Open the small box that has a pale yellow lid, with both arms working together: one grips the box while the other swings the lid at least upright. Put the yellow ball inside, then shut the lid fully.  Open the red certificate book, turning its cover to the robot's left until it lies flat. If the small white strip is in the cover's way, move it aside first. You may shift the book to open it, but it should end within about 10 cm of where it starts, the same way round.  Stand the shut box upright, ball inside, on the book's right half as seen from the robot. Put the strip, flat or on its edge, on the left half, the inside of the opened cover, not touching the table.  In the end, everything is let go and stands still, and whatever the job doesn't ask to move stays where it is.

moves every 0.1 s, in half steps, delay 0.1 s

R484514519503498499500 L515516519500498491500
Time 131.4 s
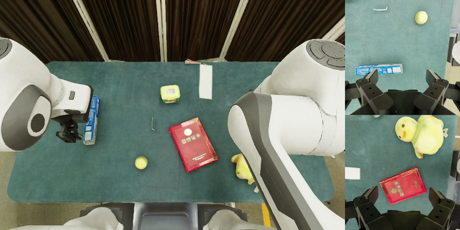C568 R554641298498600502497502400085e552557180 L428642299499600501499501400085e427557181

R466530539504496500500 L531534536500498482500
R440554568506496501500 L552560565501498471500
R429566585509494500500 L563572582502496465500
R423568593509494500500 L570574590502494461500
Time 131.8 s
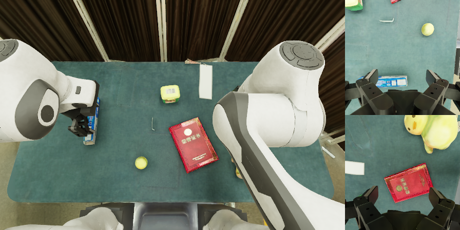C568 R546648307498600506500506400085e552554188 L435651307514599502502502400085e425554191

R422566590509494500500 L570576588500496460500
R426564592509494500500 L571572589503496459500
R424566591509494500500 L571572589503494459500
R424568591510494498500 L571572589502494461500
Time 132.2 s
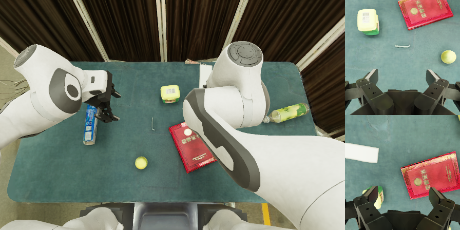C568 R528664328497599513505513401085e549550216 L451668327544590505507502400085e426551223

R426566592510494498500 L572572591502496461500
R426566592510494498500 L571572593503496459500
R426566592509494500500 L570574592503496459500
R429564589509494500500 L563570587504494462500
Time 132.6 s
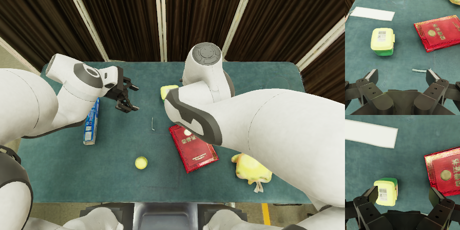C568 R514676344497598519510519402085e546553237 L464682342565576507511500401085e432557248

R432562584509494500500 L563564582503494463500
R451544565508496497500 L549546561503496472500
R464532549505498498500 L534534547503498481500
R486512522 L515510523502498492500
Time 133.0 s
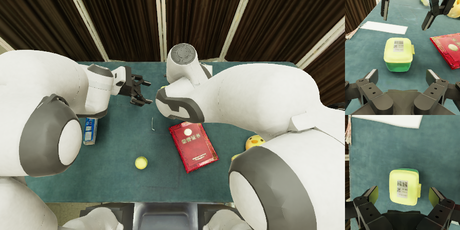C568 R501688359496597525514525404085e543562256 L476695357580559511514499401085e435569269

R497502510 L505500507
hold
hold
hold
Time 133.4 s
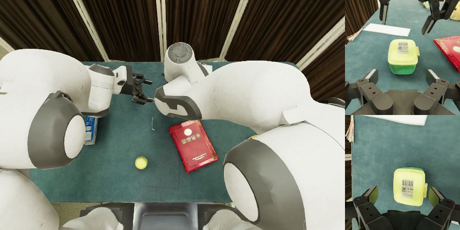C568 R501688360496597525514525404085e541564260 L476695358581558511514499401085e436572272

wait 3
R489532499 L515526501
R476562499 L530552502
R475580501 L550568508
R487572507 L558560514
R502532510 L555540515
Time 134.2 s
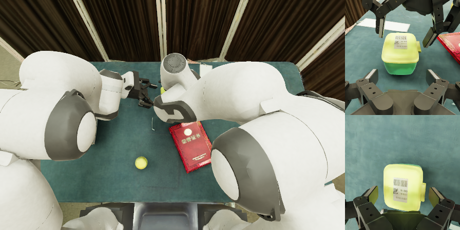C568 R497700359496597524514525404085e539568264 L483705358581558511514499401085e438576276

R499508506 L548534511
R495496502 L526522507501502498460
L508508506501502498460
L495498504500500500460
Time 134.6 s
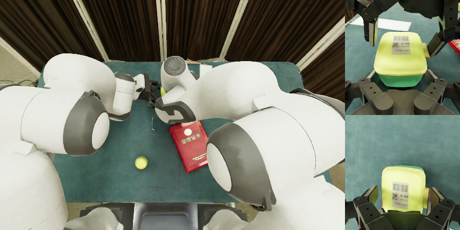C568 R497702360496597525514525404085e538570266 L492710359581557511514500401077e441581279

L497498501500500500460
L501500498500500500460
L501500498500500500460
L500500500500500500460
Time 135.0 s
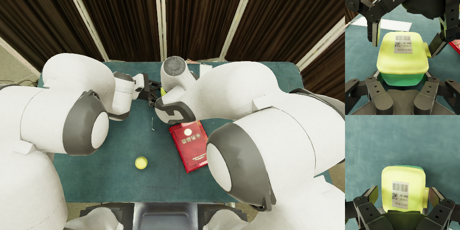C568 R497702360497597525514525404085e538570267 L491710359581557511514500401065e441581279

hold
R498502508
R499502515
R500490513
R502474505
